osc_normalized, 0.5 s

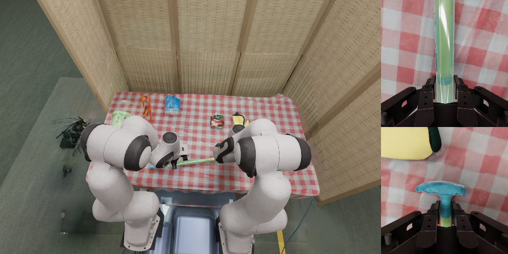R 387 -217 38, -1 -1 -100, -98 -21 1, 17. L 316 116 36, 0 0 -100, -98 -21 0, 26. Camera -136 -10 1214, 52 4 -85, 8 -100 1

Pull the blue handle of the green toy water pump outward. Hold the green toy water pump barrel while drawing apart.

[-0.206, -0.132, -0.027, 0.006, 0.000, -0.180, 1.00, 0.031, 0.217, -0.024, 0.004, -0.005, -0.182, 1.00]
